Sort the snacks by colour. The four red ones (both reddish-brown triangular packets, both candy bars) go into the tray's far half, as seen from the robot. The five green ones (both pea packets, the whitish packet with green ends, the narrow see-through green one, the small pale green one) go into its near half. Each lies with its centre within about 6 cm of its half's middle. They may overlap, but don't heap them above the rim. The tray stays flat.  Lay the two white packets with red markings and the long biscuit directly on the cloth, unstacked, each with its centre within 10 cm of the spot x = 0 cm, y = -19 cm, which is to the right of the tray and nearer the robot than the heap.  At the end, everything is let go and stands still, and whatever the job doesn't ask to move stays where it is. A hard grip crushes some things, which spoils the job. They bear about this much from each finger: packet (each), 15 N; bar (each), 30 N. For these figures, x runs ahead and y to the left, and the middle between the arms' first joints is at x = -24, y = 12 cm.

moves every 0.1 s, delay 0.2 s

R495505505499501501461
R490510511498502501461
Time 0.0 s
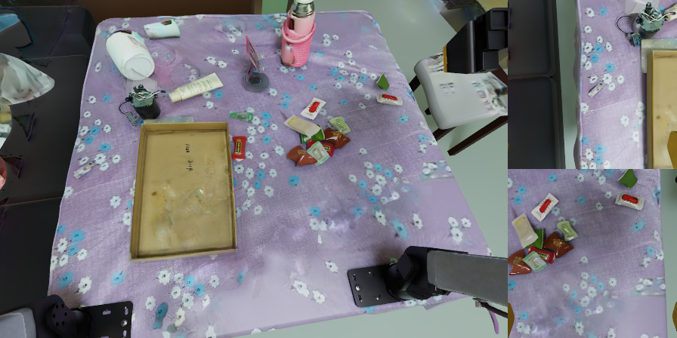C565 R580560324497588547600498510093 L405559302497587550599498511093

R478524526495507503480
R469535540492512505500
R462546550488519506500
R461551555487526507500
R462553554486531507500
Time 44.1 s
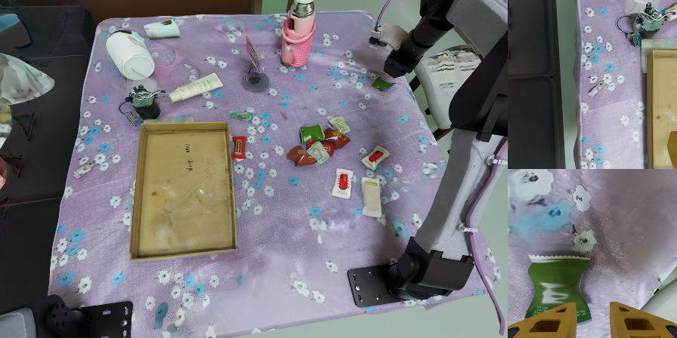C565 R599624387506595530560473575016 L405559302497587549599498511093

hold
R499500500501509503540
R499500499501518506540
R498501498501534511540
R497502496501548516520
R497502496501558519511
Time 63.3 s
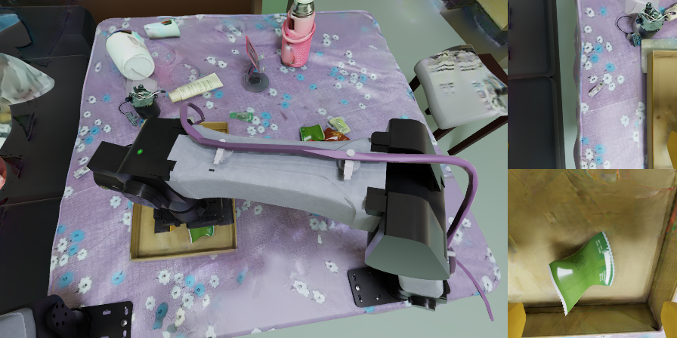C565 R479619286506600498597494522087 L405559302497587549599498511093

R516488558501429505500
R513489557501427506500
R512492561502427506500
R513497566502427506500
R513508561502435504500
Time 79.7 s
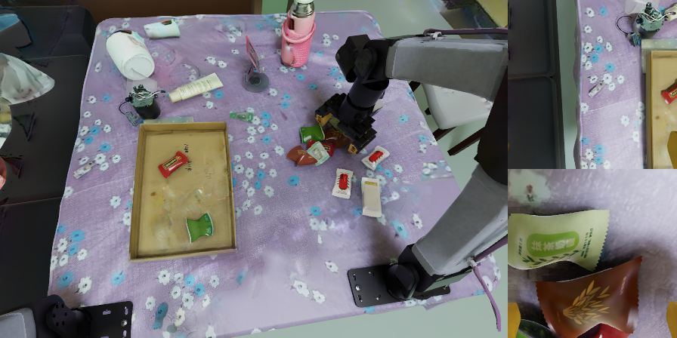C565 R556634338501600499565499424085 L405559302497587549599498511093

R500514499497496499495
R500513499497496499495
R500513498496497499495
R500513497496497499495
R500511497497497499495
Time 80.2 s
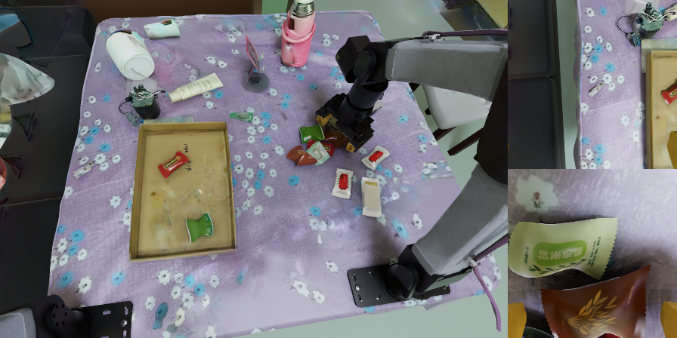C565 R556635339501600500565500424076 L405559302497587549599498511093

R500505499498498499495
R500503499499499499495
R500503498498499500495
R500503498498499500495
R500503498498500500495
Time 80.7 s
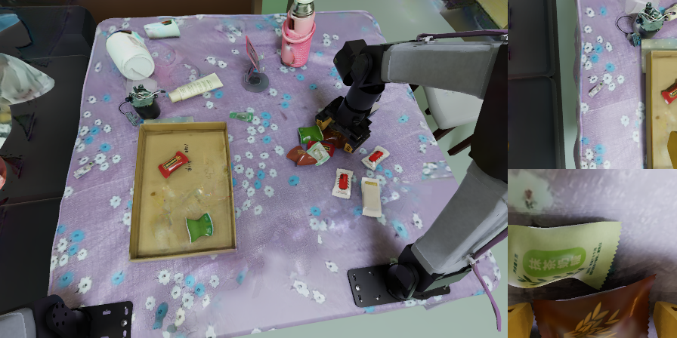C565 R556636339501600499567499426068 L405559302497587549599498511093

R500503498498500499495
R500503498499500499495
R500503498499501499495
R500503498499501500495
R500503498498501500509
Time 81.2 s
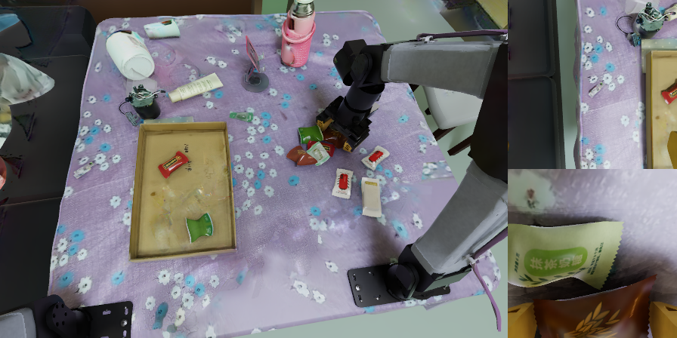C565 R556636339501600499567499426063 L405559302497587549599498511093

R500498499500500500500
R500493500501500500500
R499478504507500501500
R498464508513501503500
R497455510515500503500
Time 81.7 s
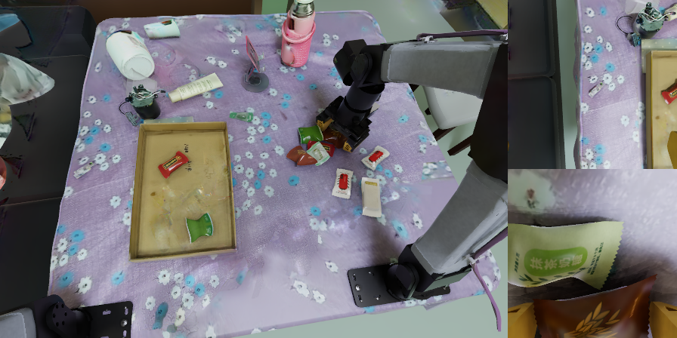C565 R556636339501600499567499426063 L405559302497587549599498511093

R497448512517500504500
R497456512514501503500
R498468509510501502500
R498476507508500502500
R498477507508500502500
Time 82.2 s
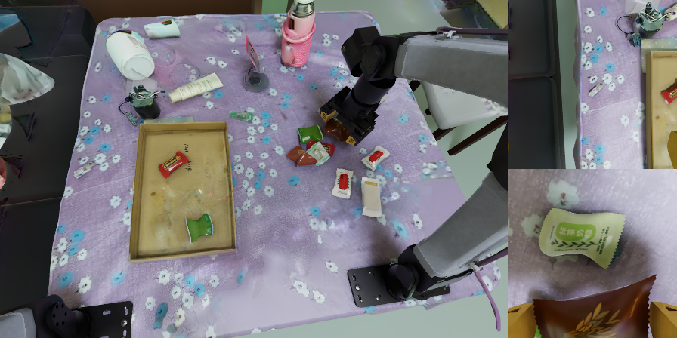C565 R556629340499600507567506426063 L405559302497587549599498511093

R498478507507501502500
R498477507507500502500
R498479506507500501500
R499482506506500501500
R499489504504501501500
R499496502
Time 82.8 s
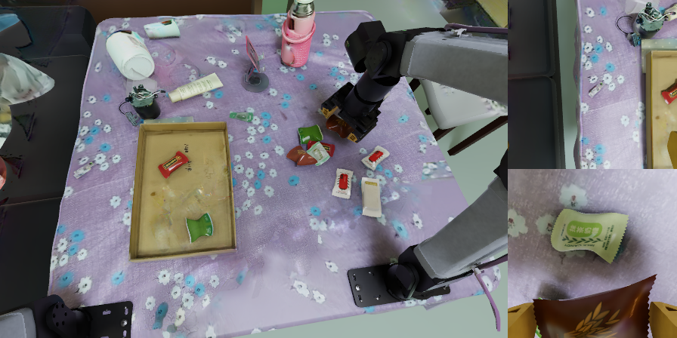C565 R556624341498599513567511427063 L405559302497587549599498511093

R499501501
R500501500
hold
R491499500499499500500
R482498499499497499500
R460494496498492498500
R441494491496488496500
R428495487494482494500
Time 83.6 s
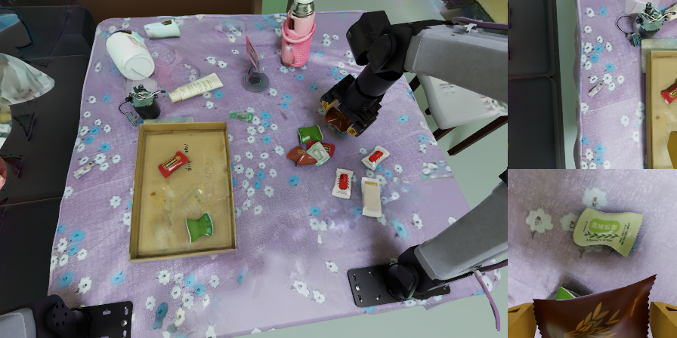C565 R550620343496598517570515430063 L405559302497587549599498511093

R426500485492480492500
R429505483490477489500
R431507482490475487500
R432509482493472488500
R433511481496469490500
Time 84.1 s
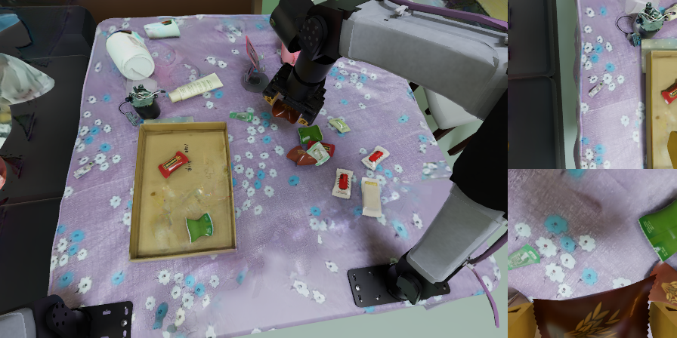C565 R514612341491599515588515455063 L405559302497587549599498511093

R434513482502468495500
R432514485508468500500
R428516487512469505500
R419517494516470510500
R419528501515474511500
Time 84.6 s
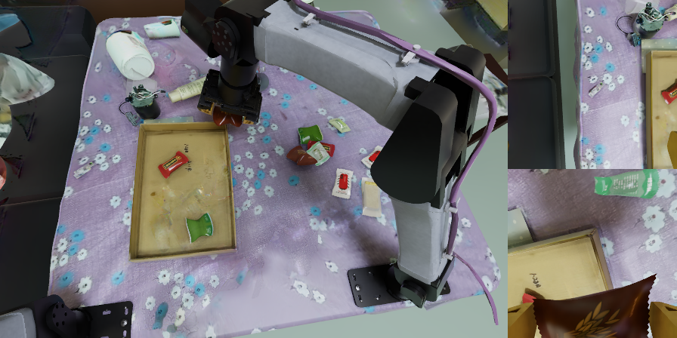C565 R484610333485598516598517493063 L405559302497587549599498511093

R424538505513478510500
R446549507507485504500
R467553508503490499500
R482544507500493498500
R489535506500495498500
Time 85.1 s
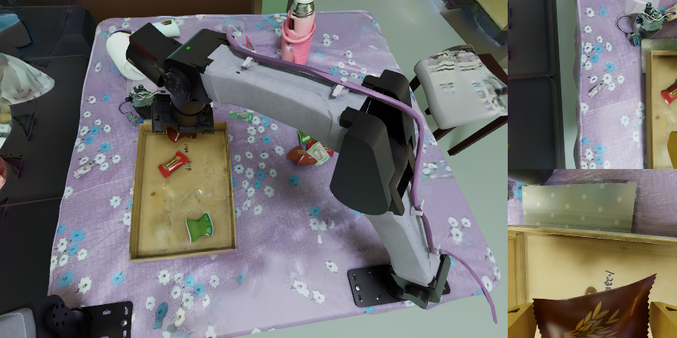C565 R461621331472594521595524519063 L405559302497587549599498511093

R491525505500496499500
R491521504500497499500
R493522504
R495524502499497498500
R497525501499497497514
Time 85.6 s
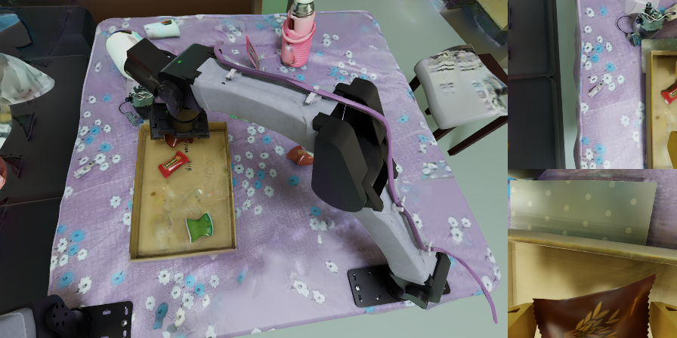C565 R459624332472594521595523521063 L405559302497587549599498511093

R497524500499497498513
R498523500499498498507
R498523500499498498500
R498522500499498498500
R499521501499498498500
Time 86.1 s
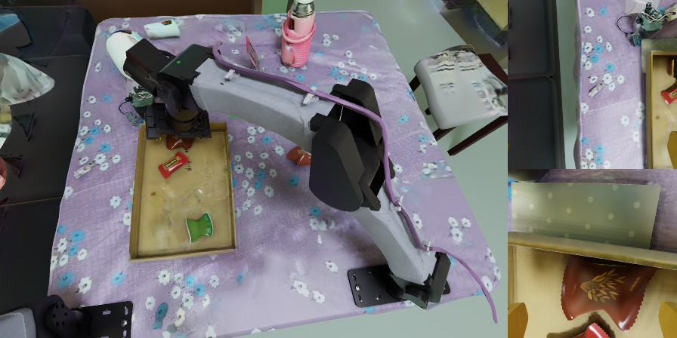C565 R459625332473594520595523521076 L405559302497587549599498511093

R499517500
R499509500
R499502500
R500501500
hold
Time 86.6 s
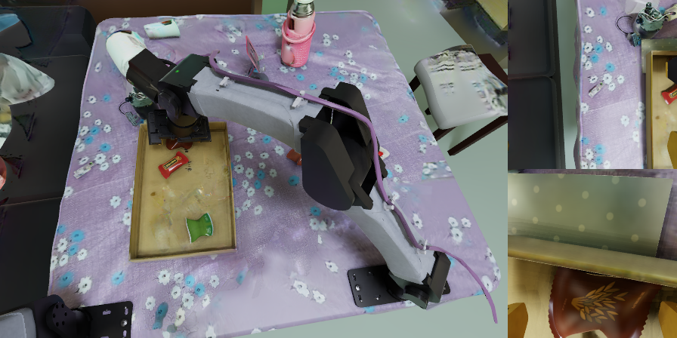C565 R458630332474594519595522523076 L405559302497587549599498511093

hold
R501501499
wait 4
R501495500500500501500
R501489500501500502500
R503472500503500505500
R503452502506500508500
R523443504504499503470
R541438508503499498470
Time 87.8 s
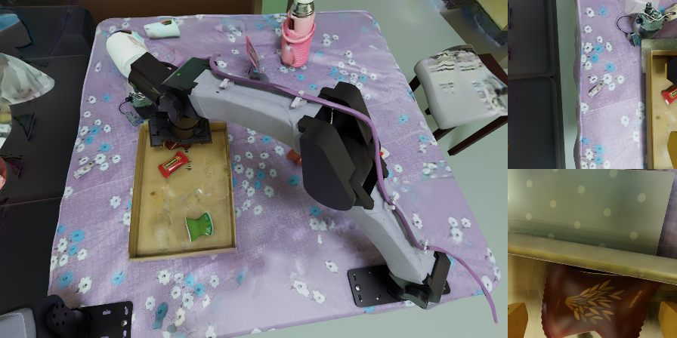C565 R459631331474595519595522523076 L405559302497587549599498511093

R566448513498497490484
R587464514493496481500
R598479510488493476500
R601486504485490475500
R597483501486487480500
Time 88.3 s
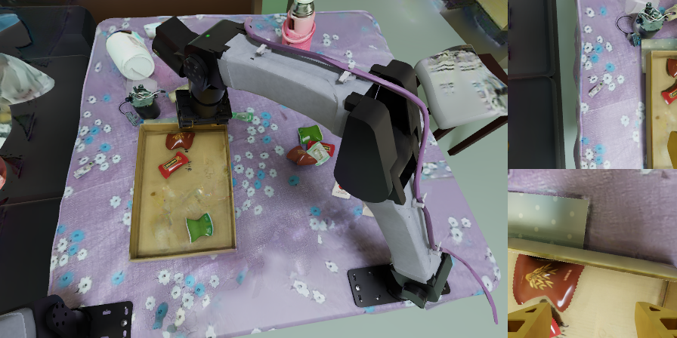C565 R480621339484598515596512524046 L405559302497587549599498511093

R595481500487485484500
R596480499492484490500
R596479498495484494500
R593476501499484498500
R585476510503484501500
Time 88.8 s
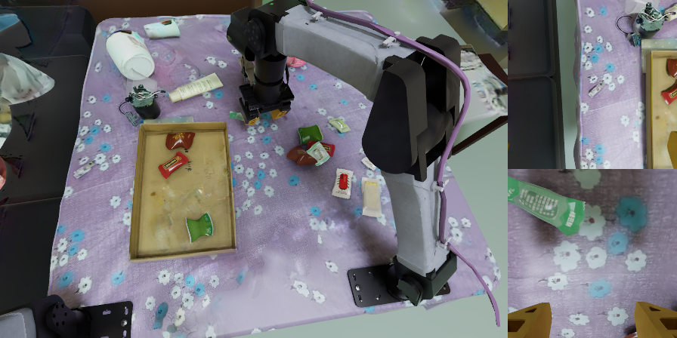C565 R518624342504600496594498535046 L405559302497587549599498511093

R581481514505484502500
R579487514505485502500
R568492512505486501500
R557495511506488501500
R534496508506489501500
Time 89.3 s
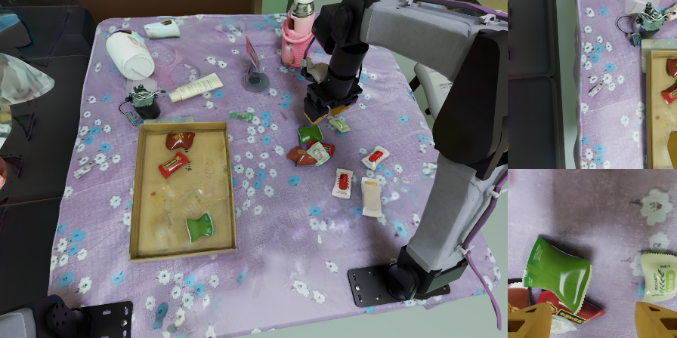C565 R552625346503600494589500545046 L405559302497587549599498511093

R519495505506491500500
R507489504506494500500
R504485503505496500500
R502482502505498500500
R502482501504499500500
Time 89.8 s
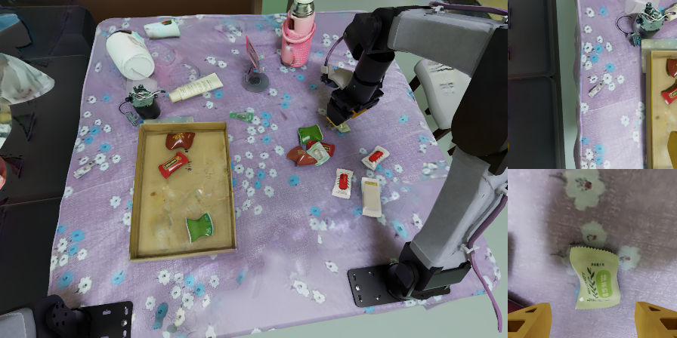C565 R561629348502600495585501552046 L405559302497587549599498511093

R502482500504499500500
R502482499503500500500
R502484499
R502489498
R503495497
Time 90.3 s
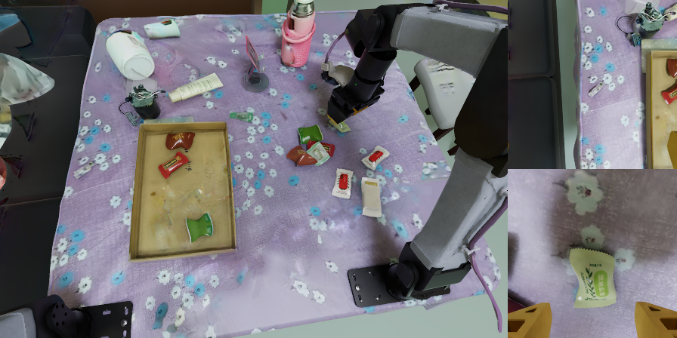C565 R561626349501600499585499553046 L405559302497587549599498511093

R502499496
R502500496
R502500497
R502500498
hold
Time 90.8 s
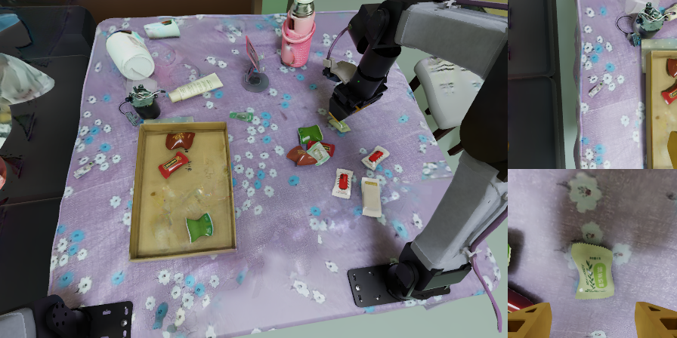C565 R561625348501600499585499553046 L405559302497587549599498511093

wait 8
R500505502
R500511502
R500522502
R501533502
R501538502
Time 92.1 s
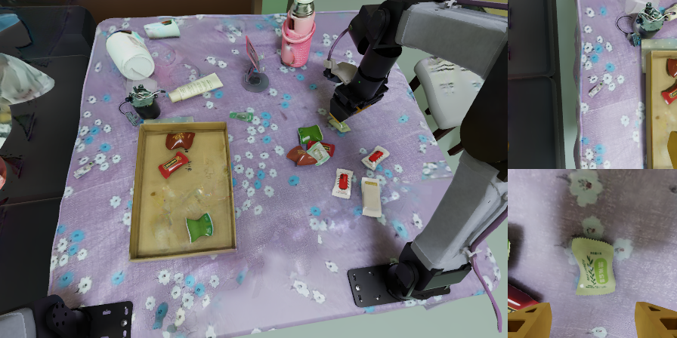C565 R561625348501600499585500553046 L405559302497587549599498511093

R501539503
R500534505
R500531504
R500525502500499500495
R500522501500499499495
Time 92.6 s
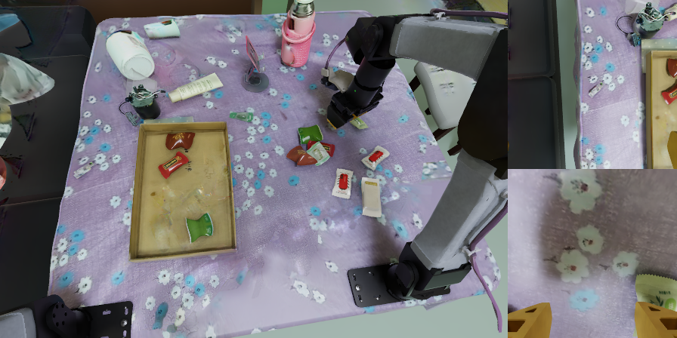C565 R561632348501600499585499553046 L405559302497587549599498511093

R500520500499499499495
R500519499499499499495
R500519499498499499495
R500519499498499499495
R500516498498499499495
